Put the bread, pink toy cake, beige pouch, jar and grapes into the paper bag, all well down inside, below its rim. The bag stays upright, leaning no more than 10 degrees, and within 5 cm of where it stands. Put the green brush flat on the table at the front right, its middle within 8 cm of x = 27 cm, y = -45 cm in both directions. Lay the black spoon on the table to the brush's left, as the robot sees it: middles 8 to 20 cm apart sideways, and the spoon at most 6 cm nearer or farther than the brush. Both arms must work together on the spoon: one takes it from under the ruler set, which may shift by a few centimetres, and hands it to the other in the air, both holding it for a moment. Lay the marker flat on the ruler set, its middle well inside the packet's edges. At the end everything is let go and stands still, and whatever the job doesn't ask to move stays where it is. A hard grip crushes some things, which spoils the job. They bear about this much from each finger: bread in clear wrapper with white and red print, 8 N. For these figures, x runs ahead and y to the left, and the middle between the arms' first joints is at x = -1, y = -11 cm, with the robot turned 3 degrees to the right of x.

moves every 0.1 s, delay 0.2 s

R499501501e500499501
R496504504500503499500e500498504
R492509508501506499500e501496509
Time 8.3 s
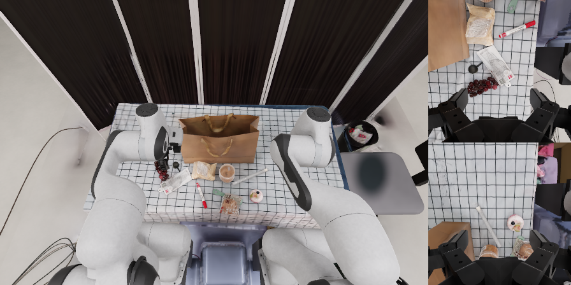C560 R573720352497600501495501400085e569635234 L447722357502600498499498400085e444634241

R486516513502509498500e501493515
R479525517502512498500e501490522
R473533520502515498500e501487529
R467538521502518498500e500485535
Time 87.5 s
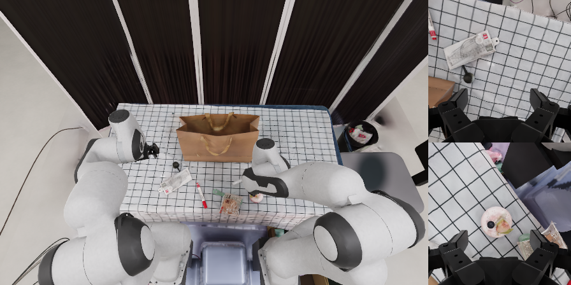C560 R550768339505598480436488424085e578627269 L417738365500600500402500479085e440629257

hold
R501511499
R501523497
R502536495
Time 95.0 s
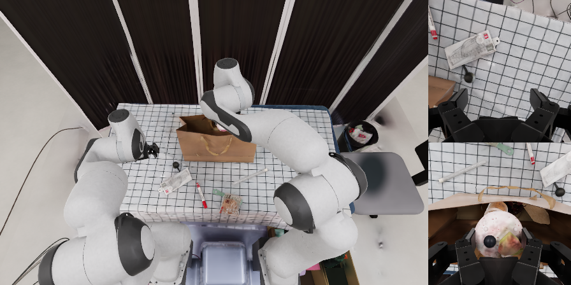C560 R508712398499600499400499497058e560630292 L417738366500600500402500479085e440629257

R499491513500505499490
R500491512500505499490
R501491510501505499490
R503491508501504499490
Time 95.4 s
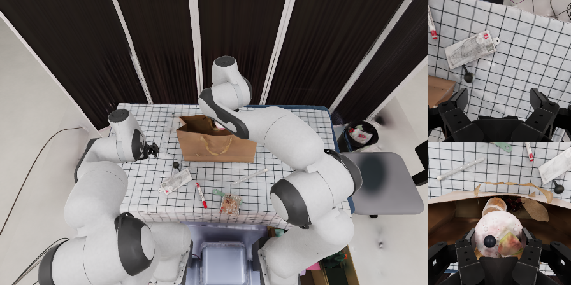C560 R506713401499600499400499497058e558631294 L417738366500600500402500479085e440629257

R504491506501504499490
R504490505501504499490
R505490504501504499490
R504491504501504499490
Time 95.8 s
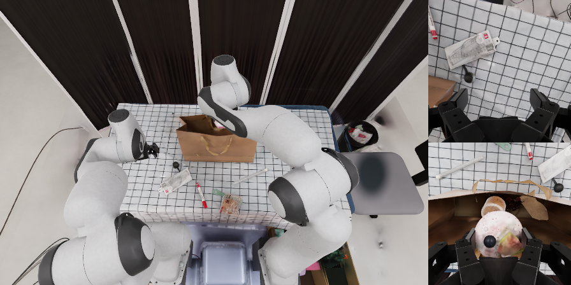C560 R505713402499600499400499497058e557631295 L417738366500600500402500479085e440629257

R504494502
R503497501
R502500500
R502501500
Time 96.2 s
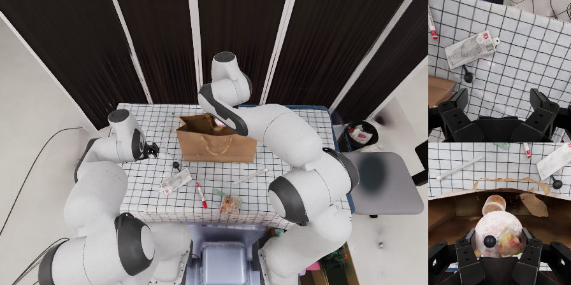C560 R506710403499600499400499501058e557631295 L417738366500600500402500479085e440629257

R502501500
R502501500
hold
hold
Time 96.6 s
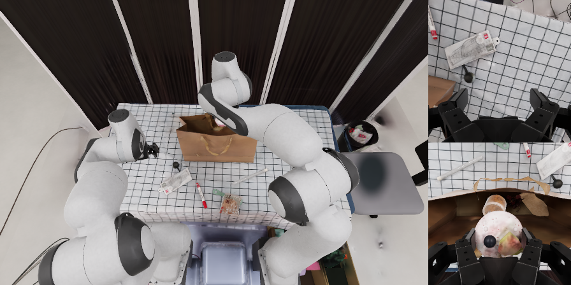C560 R506710403499600500400499502058e557631295 L417738366500600500402500479085e440629257

hold
hold
hold
R500513499
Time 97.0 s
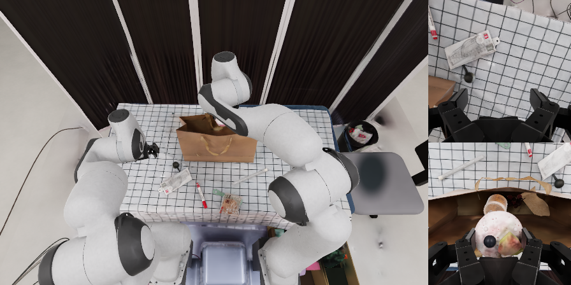C560 R506710403500600500400500501058e557631296 L417738366500600500402500479085e440629257

R500525499
R500539499
R499547501
R499551502
R498552502
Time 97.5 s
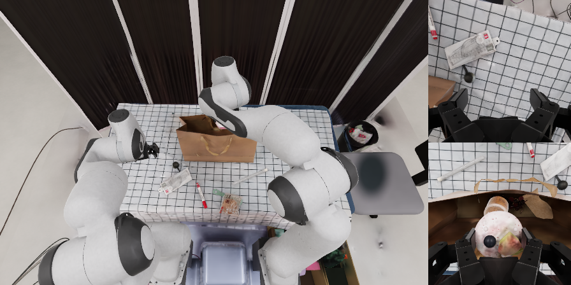C560 R507716402501600499400501501058e557632296 L417738366500600500402500479085e440629257

R498551502
R498550502
R498549502
R498547503
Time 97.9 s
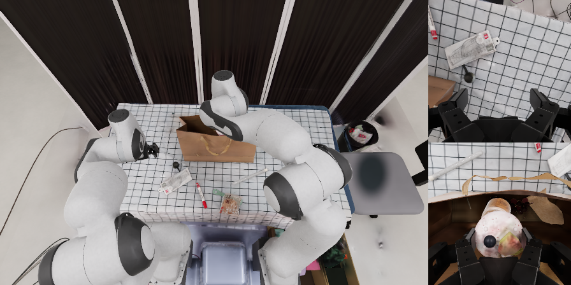C560 R507732402501600498400501501058e555633300 L417738366500600500402500479085e440629257

R498542503
R497529503
R497523503
R497519503502500503490e490504503
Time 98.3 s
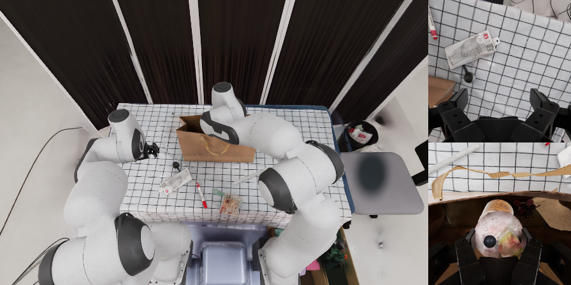C560 R507746402502600499400502501058e552635303 L417738366500600500402500479085e440629257

R497518503502500503490e489504502
R496515503501500503490
R496514502501499503490
R497512504501499504490
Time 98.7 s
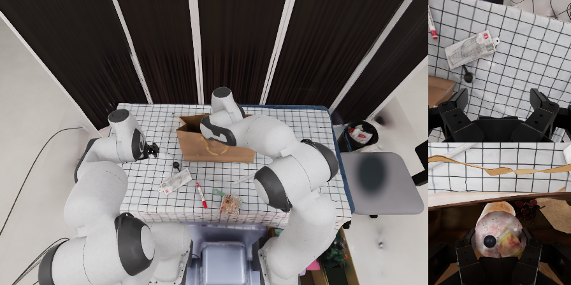C560 R507752402503600499400503502058e550637305 L417738366500600500402500479085e440629257

R498511504501499504490
R498511504501499504490
R498511504501499504490
R498512503501499504490e489504500
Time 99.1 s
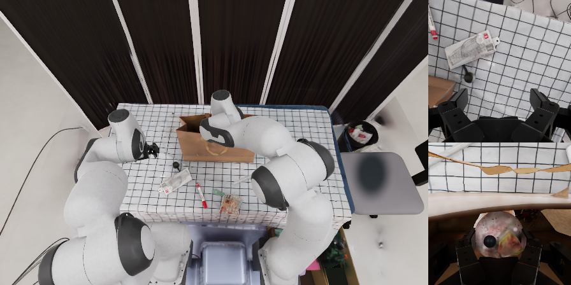C560 R507756402503600499400503501058e548638306 L417738366500600500402500479085e440629257

R498510503501500503490e489503499
R497507503501500503490
R497504504501499503490
R497502504501499504490
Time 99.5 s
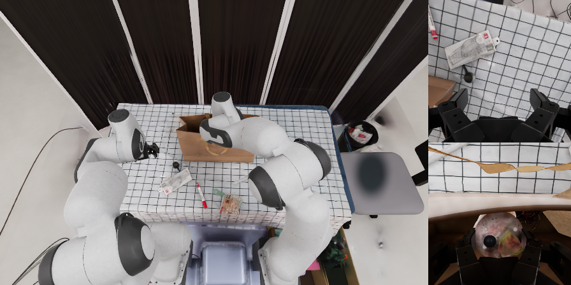C560 R507758402503600499400503501058e547638306 L417738366500600500402500479085e440629257

R498501505501499504490
R498500505501500504490
R499501504
R499501502
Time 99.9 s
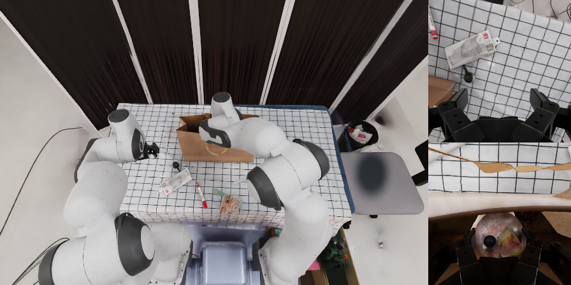C560 R507758402502600499400502501058e546639306 L417738366500600500402500479085e440629257

hold
hold
hold
hold
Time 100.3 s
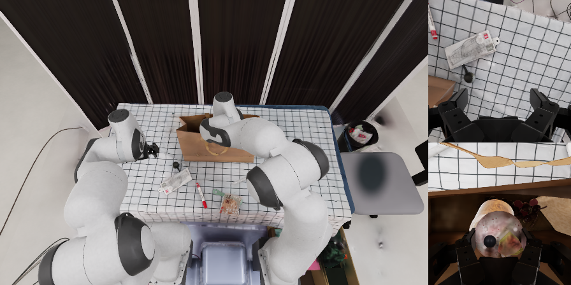C560 R507759403500600500400500501058e546639306 L417738366500600500402500479085e440629257

hold
hold
R501500500500500500528
R500500500500500500528
R500500500500500500528
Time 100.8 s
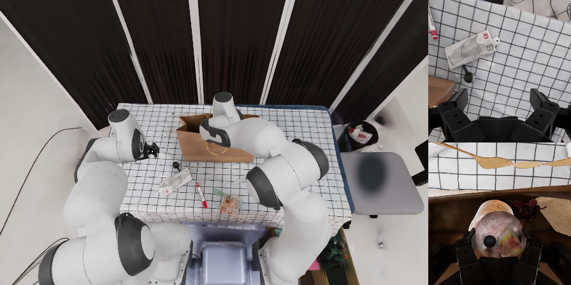C560 R506759403500600500400500501058e546639306 L417738366500600500402500479085e440629257

R500500500500500500521
R500500500500500500513
hold
hold
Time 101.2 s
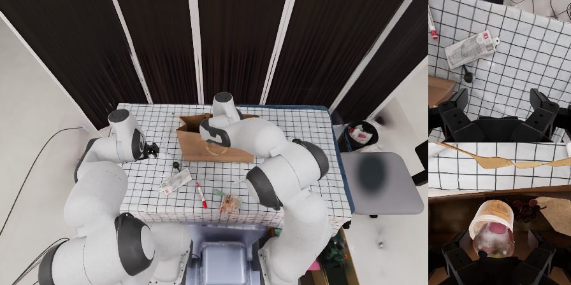C560 R507759403500600500400500501083e546639306 L417738366500600500402500479085e440629257

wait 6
R500486499
R500473499
R500449499
R501429498
R503416498
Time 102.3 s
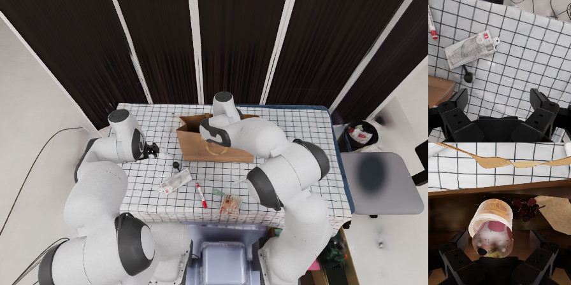C560 R506757403499600500400499501085e547638305 L417738366500600500402500479085e440629257

R505410497
R508413491500498497500
R509418487499495496500
R511439475498488496500
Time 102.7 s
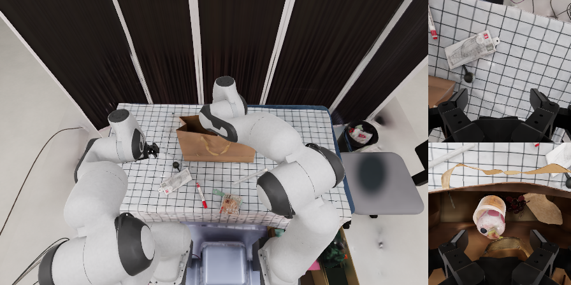C560 R505734404496600500400496499085e552634299 L417738366500600500402500479085e440629257

R512458467497481496500
R514478460497476497500
R515491456496474497500
R516498453496473498500
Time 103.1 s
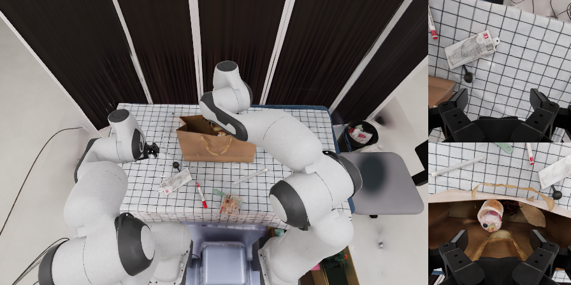C560 R505716398496600498401496487085e558630292 L417738366500600500402500479085e440629257

R517499451496473498500
R518498450497472499500
R518496450497472499500
R518495449498472500500
